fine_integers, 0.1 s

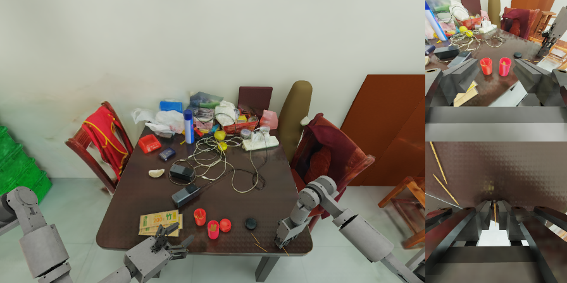R 429 -287 19, 0 0 -100, 43 -90 0, 11. L 414 104 172, 68 -57 -45, -64 -77 0, 60. Base. Camera 105 -1 900, 73 0 -68, -1 -100 0
42905,-28725,1877,-30631,-6907,60,1107,41438,10358,17191,22654,-8239,13859,5992,0,0,0

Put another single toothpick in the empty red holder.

42949,-28696,1637,-30643,-6897,59,1248,41428,10384,17192,22663,-8227,13862,6164,0,0,-1
